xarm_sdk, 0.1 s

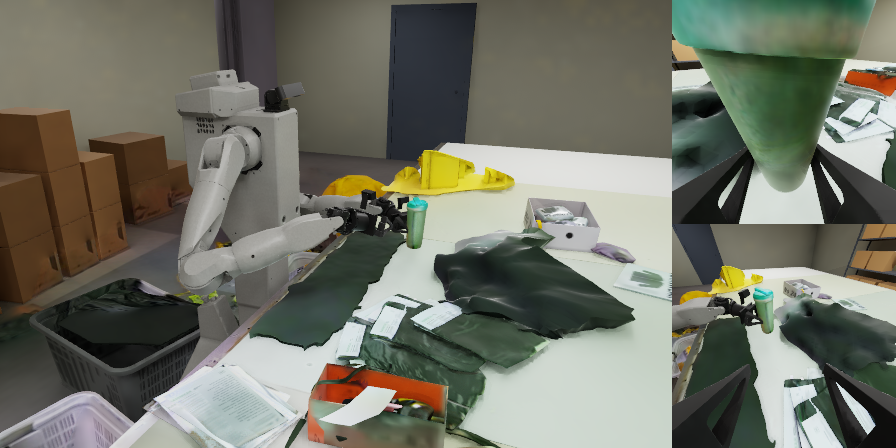R 520 -125 308, 40 87 -30, 91 -42 0, 88. L 571 213 174, 78 -60 -17, -61 -79 0, 61. Camera 928 -1651 881, -32 88 -34, 94 34 0
right.set_servo_cartesian([520.5, -124.9, 307.5, 179.3, -72.4, 66.1])
right.set_gripper_position(836)
left.set_servo_cartesian([570.7, 213.1, 173.6, -179.7, -80.3, -38.2])
left.set_gripper_position(580)

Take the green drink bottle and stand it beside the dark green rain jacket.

right.set_servo_cartesian([522.1, -127.5, 308.9, 178.3, -72.2, 66.7])
right.set_gripper_position(849)
left.set_servo_cartesian([569.9, 249.7, 166.9, -179.3, -80.2, -35.5])
left.set_gripper_position(196)
